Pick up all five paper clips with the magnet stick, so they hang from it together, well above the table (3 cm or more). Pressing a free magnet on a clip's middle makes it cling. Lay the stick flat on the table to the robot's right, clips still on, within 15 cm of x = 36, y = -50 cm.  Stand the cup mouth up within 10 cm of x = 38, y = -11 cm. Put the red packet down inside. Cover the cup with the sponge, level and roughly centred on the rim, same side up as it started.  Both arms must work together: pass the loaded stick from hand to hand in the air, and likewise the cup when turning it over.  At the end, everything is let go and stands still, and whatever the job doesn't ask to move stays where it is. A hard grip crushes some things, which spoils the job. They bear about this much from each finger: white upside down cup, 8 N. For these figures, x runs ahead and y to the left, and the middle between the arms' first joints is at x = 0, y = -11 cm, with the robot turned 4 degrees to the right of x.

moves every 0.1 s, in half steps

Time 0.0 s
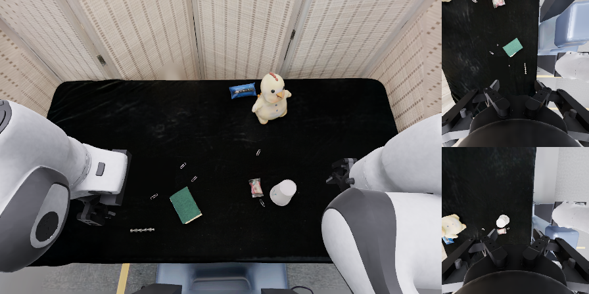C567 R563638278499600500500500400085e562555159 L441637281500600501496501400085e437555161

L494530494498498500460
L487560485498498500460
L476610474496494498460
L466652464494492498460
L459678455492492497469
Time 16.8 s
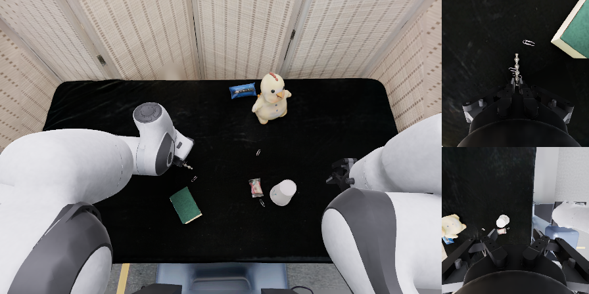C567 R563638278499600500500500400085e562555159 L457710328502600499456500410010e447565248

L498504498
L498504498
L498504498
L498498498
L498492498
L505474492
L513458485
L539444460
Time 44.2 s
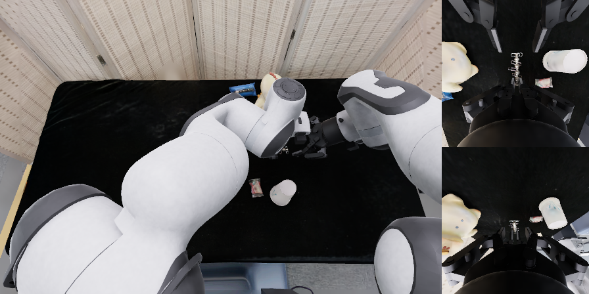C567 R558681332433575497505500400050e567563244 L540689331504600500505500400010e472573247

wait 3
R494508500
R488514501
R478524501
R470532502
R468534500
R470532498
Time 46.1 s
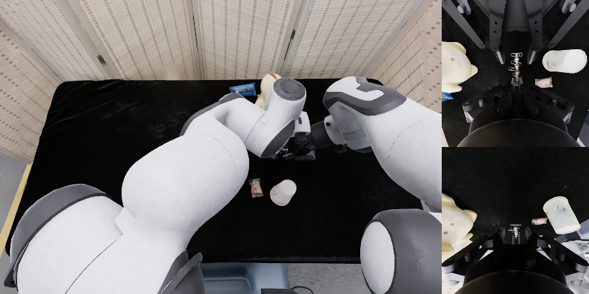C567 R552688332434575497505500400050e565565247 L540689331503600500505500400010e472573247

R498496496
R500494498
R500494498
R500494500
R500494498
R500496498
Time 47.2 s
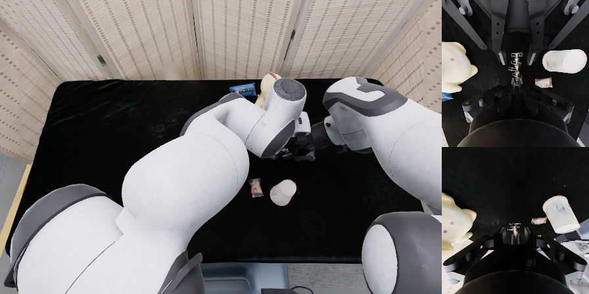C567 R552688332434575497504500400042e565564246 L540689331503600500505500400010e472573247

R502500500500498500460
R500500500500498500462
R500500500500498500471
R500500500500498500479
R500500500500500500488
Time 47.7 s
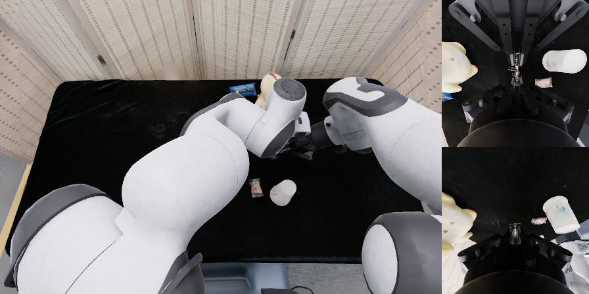C567 R552688332434575497505500400010e565564246 L540689331503600500505500400010e472573247

R500500500498500500490
R500500500498500500490
R500500500498500500490
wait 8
L498500500500500500535
L498500500500500500535
L498500500500500500534
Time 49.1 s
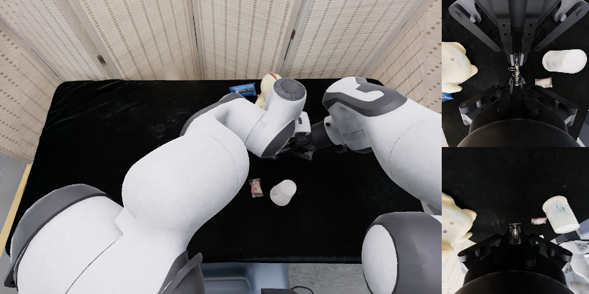C567 R552688332434575497505500400010e565564246 L540689331503600500505500400025e472573247

L498500500500500500524
L498500500500500500516
L498500500500500500507
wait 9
L494486500
L488474499
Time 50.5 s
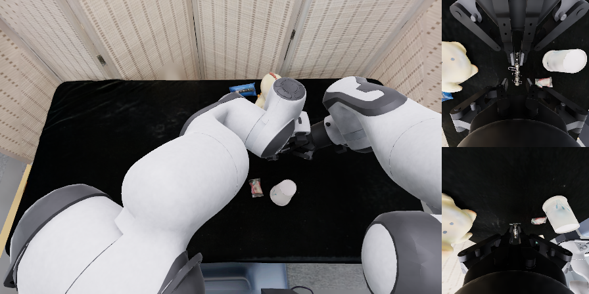C567 R552688332434575496505499400010e565565246 L539689332503600500505500400045e472573246

R506502496 L489456481498492502535
R512504493 L492440463498482502535
R546514475 L517446419498458502532
R577524455 L542458378498436504523
R613538431 L560486346498422504514
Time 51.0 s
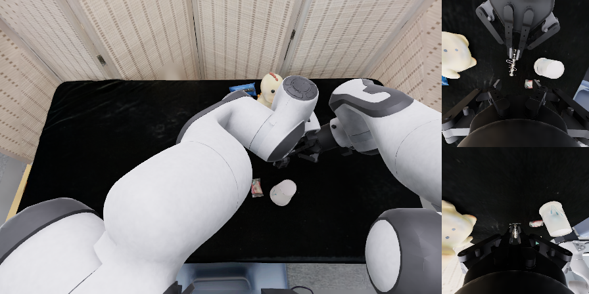C567 R559690329434575496504498400010e568565247 L543680322502600499527499404077e472568240

R638546413 L569508334498416506505
R644548403 L555526359500426504500
R642548403506496502490 L541534392502436502500
R630544410506496500490 L516526443504458500500
R617542419506496500490 L499516480504476498500
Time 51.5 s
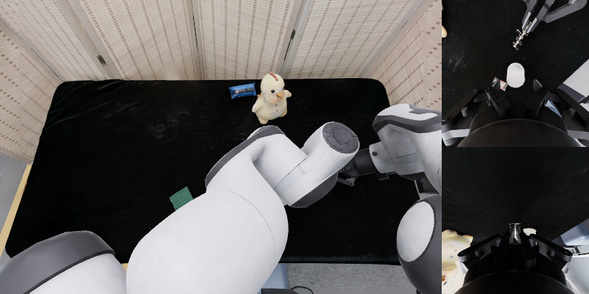C567 R586698314434575497503498400010e577567247 L554684299499600498562499421080e476564231

R595536432504494500490 L492504501504488498500
R580532443504494500490 L492498507502494498500
R557526460504494500490 L496498504
R542524473504494500490
R523522487504494500490
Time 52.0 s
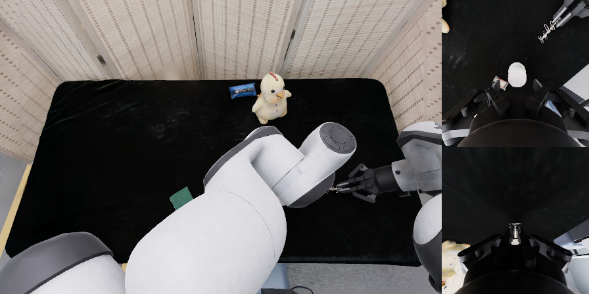C567 R603704303434575497502498400010e584570248 L553684299499600499566499425080e476564231

R508524495504494500490
R502522500504494500490
R498520502506494500490
R498512504506496500490
R498508506506496500490
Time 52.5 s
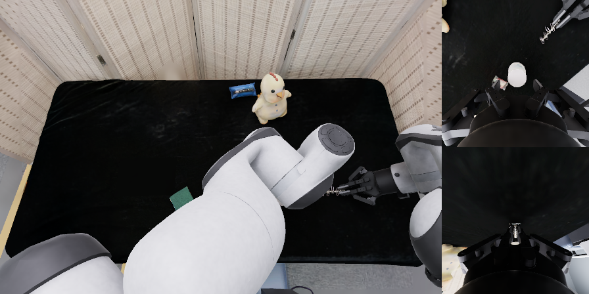C567 R604707302434575495504497400010e585572250 L553684299500600499566499425080e476564230

R498504506506496500490
R496502506506496500490
R496502506506498500490
R496502504506498500490
R496502504506498500490
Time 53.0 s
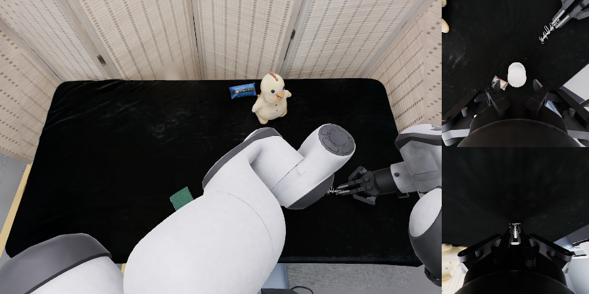C567 R604707302434575495505498400010e585572250 L553684299500600499566499425080e476564230

R498502504
R498502504
hold
hold
hold
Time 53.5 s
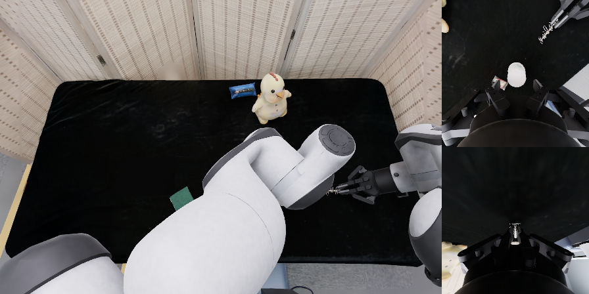C567 R604707302434575496506500400010e585572250 L553684299500600499566499425080e476564230

hold
hold
hold
hold
hold
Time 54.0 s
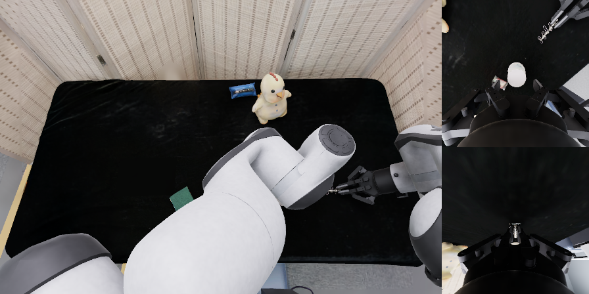C567 R604708302434575497505500400010e585572250 L553684299500600499566499425080e476564230

hold
R500498500500500500535 L500508502
R500498500500500500535 L500516502
R500498500500500500533 L502532500
R500500500500500500525 L502546500
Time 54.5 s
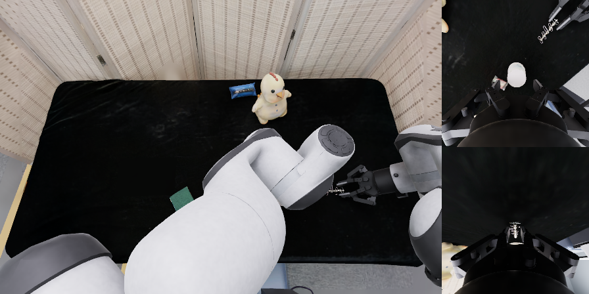C567 R604708302434575497505500400032e585572250 L553685298500600499566499424080e476564231

R500498500500500500517 L504556502
R500498500500500500509 L504562502
R502484500 L506558502
R504468500 L506550502
R508444499 L506536504
